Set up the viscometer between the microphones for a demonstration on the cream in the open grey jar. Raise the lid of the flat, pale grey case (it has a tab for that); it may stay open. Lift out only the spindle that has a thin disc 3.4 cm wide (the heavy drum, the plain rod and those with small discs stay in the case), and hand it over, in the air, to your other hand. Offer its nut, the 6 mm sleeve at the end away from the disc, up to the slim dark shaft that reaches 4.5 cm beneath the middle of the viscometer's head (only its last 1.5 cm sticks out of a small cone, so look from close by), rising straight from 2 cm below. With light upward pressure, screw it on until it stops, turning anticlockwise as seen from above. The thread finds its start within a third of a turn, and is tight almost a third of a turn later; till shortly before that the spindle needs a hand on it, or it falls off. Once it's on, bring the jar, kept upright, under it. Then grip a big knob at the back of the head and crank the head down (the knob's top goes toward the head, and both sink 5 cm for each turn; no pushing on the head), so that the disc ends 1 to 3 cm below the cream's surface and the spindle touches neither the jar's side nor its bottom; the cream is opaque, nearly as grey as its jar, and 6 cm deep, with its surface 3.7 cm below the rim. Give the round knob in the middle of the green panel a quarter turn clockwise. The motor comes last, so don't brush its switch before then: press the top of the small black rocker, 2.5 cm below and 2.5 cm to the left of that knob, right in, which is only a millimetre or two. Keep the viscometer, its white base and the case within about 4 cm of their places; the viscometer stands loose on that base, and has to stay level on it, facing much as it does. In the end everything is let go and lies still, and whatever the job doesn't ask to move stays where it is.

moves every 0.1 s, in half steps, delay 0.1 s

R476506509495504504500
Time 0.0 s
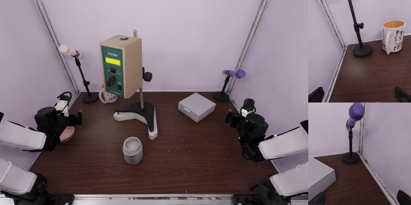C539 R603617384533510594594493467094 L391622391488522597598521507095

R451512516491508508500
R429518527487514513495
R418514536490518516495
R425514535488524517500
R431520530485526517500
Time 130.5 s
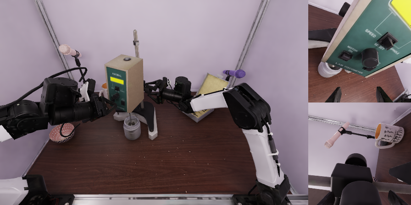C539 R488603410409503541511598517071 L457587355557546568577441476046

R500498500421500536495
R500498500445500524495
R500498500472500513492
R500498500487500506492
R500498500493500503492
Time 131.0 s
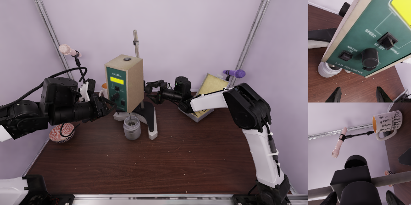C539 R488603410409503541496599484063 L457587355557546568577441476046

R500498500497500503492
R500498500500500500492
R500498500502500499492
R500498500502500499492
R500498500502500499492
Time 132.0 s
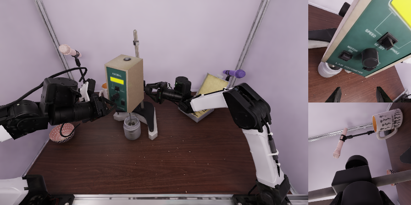C539 R488602410409502541494598481046 L457587355557546568577441476046

R501502502531500485500
R501504502546500478500
R501504502554500474500
R501504502558500473500
R501504502561500474500
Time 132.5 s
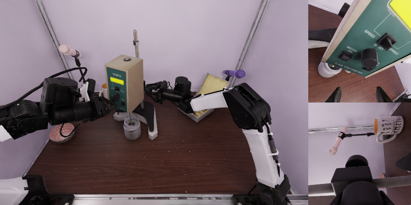C539 R488603410409503541503600498046 L457587355557546568577441476046

R501504502563500472500
R501504502564500471500
R501504502565500473500
R501504502565500473500
R501504502565500473500
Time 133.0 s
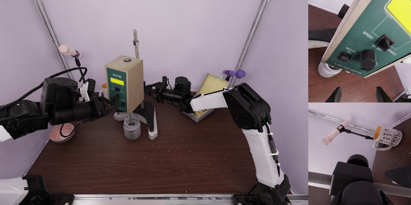C539 R488603410409504541518594530046 L457587355557546568577441476046

R501504502567500474500
R501504502567500474500
R501504502567500474500
R501504502568500473500
R501504502568498473500
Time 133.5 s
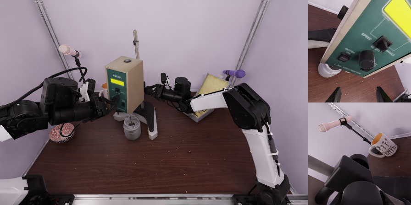C539 R488604410409505541531575558046 L457587355557546568577441476046

R501504502568498473500
R501504502567498474500
R501504502568498476500
R501504502568498476500
R501504502569498475500
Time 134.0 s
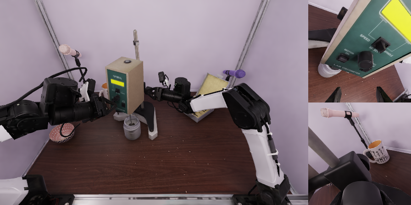C539 R487605410409506542539547579046 L457587355557546568577441476046

R501504502569498475500
R501504502569498475500
R503504500569498475500
R503504500569498475500
R503504500568498476500
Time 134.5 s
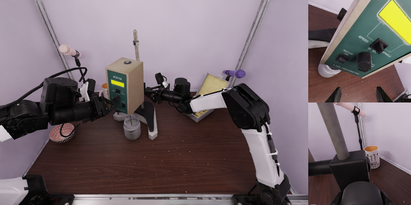C539 R487606410409506542542511590047 L457587355557546568577441476046

R503504500568498476500
R503504500568498476500
R503504500568498476500
R502504499568498476500
R503504500567498474500
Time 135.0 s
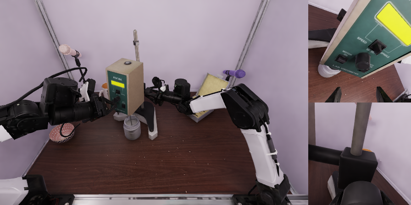C539 R487607410410505542540474588047 L457587355557546568577441476046

R502504499567498474500
R503504500567498474500
R502504499567498474500
R503504500567498474500
R502504499567498474500
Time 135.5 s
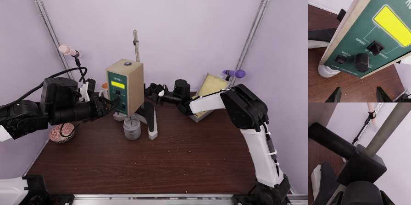C539 R487608410410504543532440573047 L457587355557546568577441476046

R502504499565498473500
R502504499564498474500
R503504500564498474500
R503504500564498474500
R502504499564498474500
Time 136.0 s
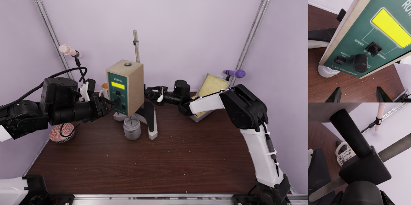C539 R487609410410504543519415549047 L457587355557546568577441476046

R502504499564496474500
R502504499565496476500
R502504499565498476500
R502504499565498476500
R503504500565498476500
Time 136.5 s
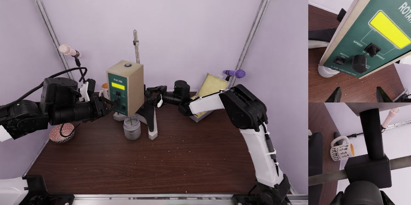C539 R488610410410504543504402518047 L457587355557546568577441476046

R503504500565498476500
R502504499565498476500
R502504499565498476500
R502504499565498476500
R502502499550498483500
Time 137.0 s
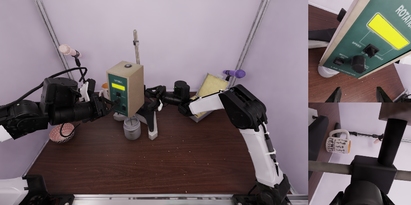C539 R488611410410505542488402485047 L457587355557546568577441476046

R502502499535498489500
R502500499522498495500
R502500499514498499500
R502500499511498501500
R502500499510498502500
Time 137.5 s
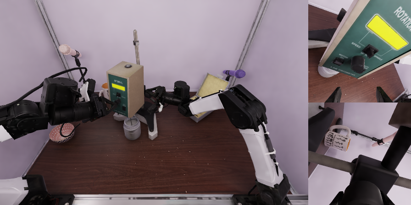C539 R488611411410505542481406470047 L457587355557546568577441476046

R502500499507498502500
hold
hold
hold
hold
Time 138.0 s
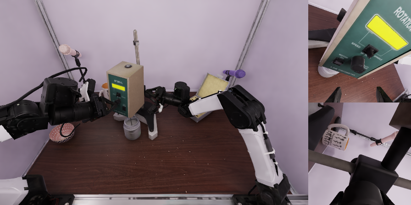C539 R488611411409502542482407467046 L457587355557546568577441476046

hold
R502500499500498500534 L503502507505496496500
R502500499500498500534 L507504518511490491500
R525500490497500500523 L509506526517484486500
R542502482 L511500532523478484500
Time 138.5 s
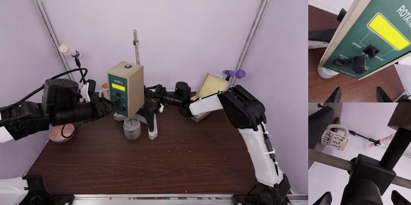C539 R489611410409501541483408465079 L458588356556545570577440477046

R546500478 L511488532522480482500
R546466481 L510478528522480482500
R545460489500506503500 L506476526520482484500
R537456488504504505500 L505480519517482486500
R527448486505504506500 L503486516514486489500
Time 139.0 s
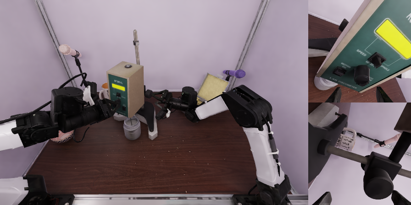C539 R497618407409506541480407469080 L459590360552534578575438477046

R520444486505502506500 L503488513512486490500
R517446489505502506500 L500490513511488491500
R514448491505502506500 L502492509509490492500
R509452495505504506500 L503494513512486490500
R505456496504504505500 L504494515516482487500
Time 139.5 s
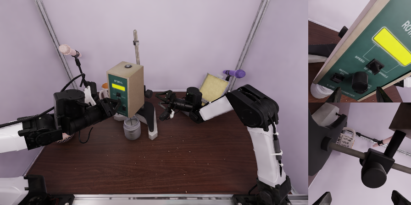C539 R501616405409505540481407468080 L460589362549528583574437477046

R500454497504504505500 L505496516516482487500
R500454500504504505500 L501492514512484490500
R500454500504504505500 L498484510510488490500
R500454500504504505500 L497482505508492491500
R500458500 L498490501505494493500
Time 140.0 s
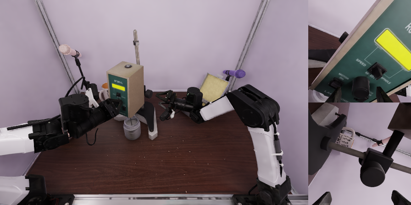C539 R502615404409504540482407467080 L461589364544521587573436479046

R501474502 L500496500505496496500
R501496504
R501512507493504498500
R499516506493502498500
R499514506493502498500
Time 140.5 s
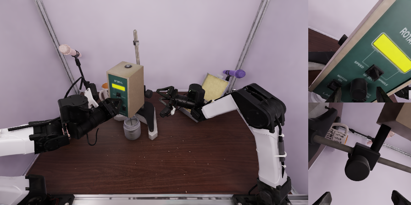C539 R502609404409501541483408465080 L461588364543518588572435478046

R500510503
R498508501
R498504501
hold
hold
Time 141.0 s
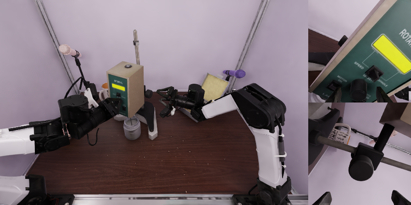C539 R503610405409502542482407467080 L461588364543518589572434478046

hold
L500502500498500501495
L500502500498500501495
L500500500498500501492
L500500500498500501492
L500500500498500501492
L500500500498500501492
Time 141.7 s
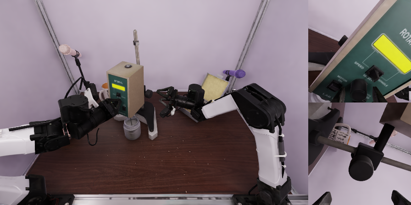C539 R503610405409502542482407467080 L461588364543518589572435479035

L500500500498500501492
L500498500500500500492
L500496500500500500492
L500494500502500499492
L498496501500500500492
